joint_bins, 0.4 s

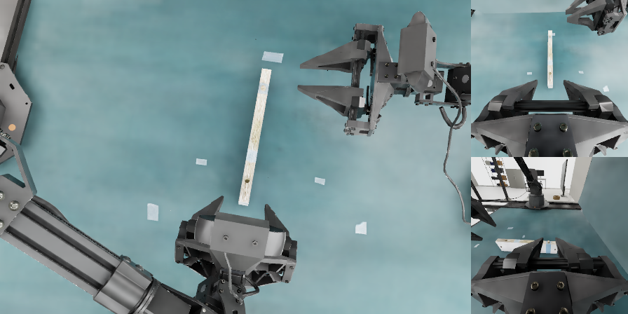R joints -33 11 55 -39 -61 14, 123 -64 122, -4 99 -16, 100 4 2, 27. L joints -26 41 -21 -136 -96 58, -75 -5 98, 78 0 -63, -1 -100 -2, 59. Camera -120 -5 703, 19 4 -98, 17 -99 -1

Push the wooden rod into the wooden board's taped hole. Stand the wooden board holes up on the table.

done
